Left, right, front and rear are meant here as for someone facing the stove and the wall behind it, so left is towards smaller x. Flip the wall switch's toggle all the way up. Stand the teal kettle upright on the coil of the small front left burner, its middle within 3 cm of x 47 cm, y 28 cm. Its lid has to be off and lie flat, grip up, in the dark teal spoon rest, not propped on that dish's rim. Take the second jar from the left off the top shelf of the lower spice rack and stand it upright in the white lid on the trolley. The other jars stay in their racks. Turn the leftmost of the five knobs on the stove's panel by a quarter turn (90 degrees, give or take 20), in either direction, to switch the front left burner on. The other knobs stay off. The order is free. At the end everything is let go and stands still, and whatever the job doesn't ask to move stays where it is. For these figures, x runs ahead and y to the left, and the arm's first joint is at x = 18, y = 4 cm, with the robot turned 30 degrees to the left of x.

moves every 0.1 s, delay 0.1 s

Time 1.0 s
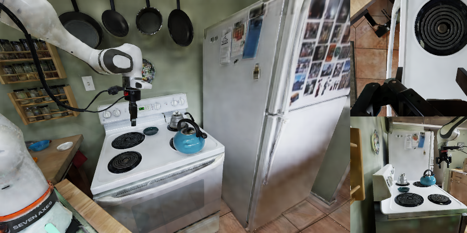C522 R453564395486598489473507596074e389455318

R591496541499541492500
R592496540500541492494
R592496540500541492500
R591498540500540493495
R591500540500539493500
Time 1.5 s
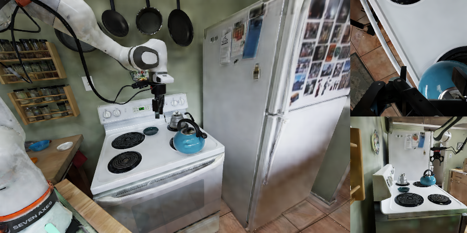C522 R481562408491600496520505598067e403458331

R585504538500534494500
R579507535500530494500
R568509531499524495500
R558509527499520496500
R545507521499515498500
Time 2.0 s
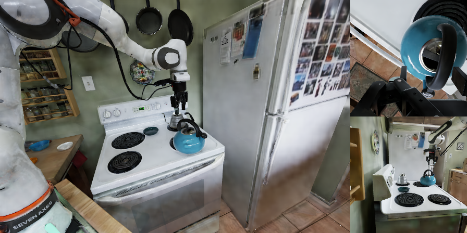C522 R510563421499600500558500582067e419468345

R535504515499512499500
R522501509499508500500
R512499504499505501500
R505498501499503501500
R501497500499503501500
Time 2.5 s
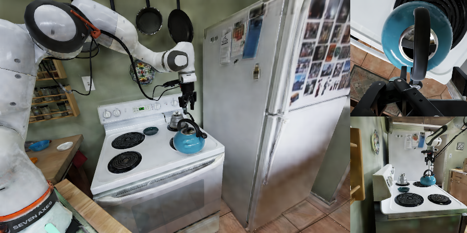C522 R519565425501600501565499576067e426474350

R500498499
R499499498
hold
hold
hold
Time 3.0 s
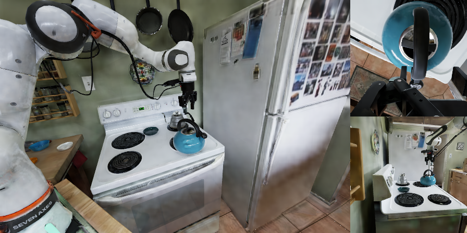C522 R519564425500600500566500575067e426475351

hold
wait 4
R497512501
R493525503
R492535503
R492542504
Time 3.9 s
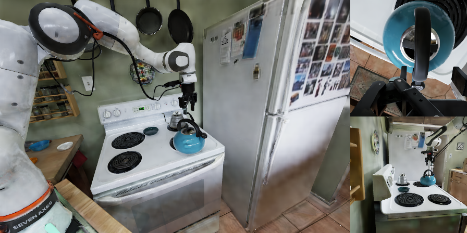C522 R518568424499600499567502575067e427476352

R493540504
R494536504
R495530503
R495525503
R495517503
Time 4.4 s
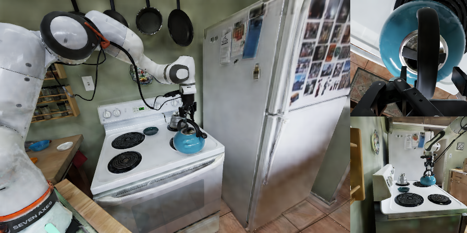C522 R518582425499600498566502575067e429479354

R495509503
R495504503
R495501503
R495501503
R495501503
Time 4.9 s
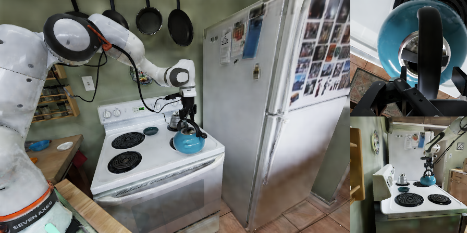C522 R518584425499600498566502575067e429479355

R494501502
R494500500
R495498499
R497496498
R498496498
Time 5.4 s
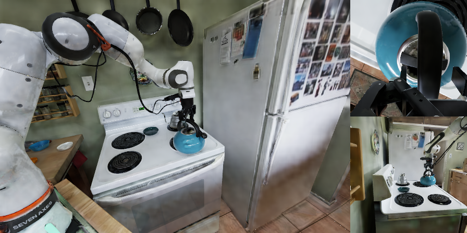C522 R517584426500600500566500575067e428479354

R500498499
hold
R501502500
R501502500
R502502500
R502501501
R502501501
R502501501
R502501501
R502501501
R502501501500499500460
